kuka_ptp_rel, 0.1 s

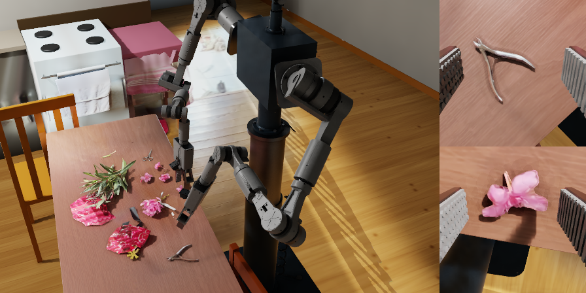R joints -68 97 47 -96 16 97 54, 317 -107 37, 8 2 -100, 18 -98 0, 60. L joints 51 67 -28 -120 -33 77 -47, 400 217 158, 27 -26 -92, -70 -72 0, 65. Torso joints 309. Base. Camera 712 1367 1261, -29 -77 -56, -94 35 0

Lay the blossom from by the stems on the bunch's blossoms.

R: PTP_REL {A1 -0.08, A2 0.00, A3 0.00, A4 1.30, A5 -0.03, A6 -0.59, A7 0.00}
R: GRIP(59.3)
L: GRIP(66.4)
